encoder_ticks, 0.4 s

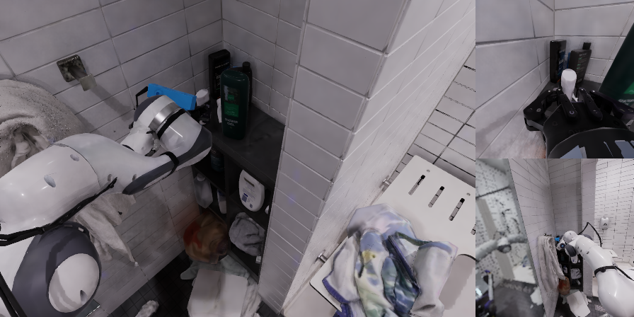R joints 10 64 -23 -49 -130 175 -27, 949 -14 201, 95 -18 -25, -19 -98 0, 31. Camera 241 -296 824, 63 15 -76, 23 -97 0
2158,2776,1782,1492,571,4036,1736,31

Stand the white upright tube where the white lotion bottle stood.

2160,2768,1782,1480,569,4032,1740,0
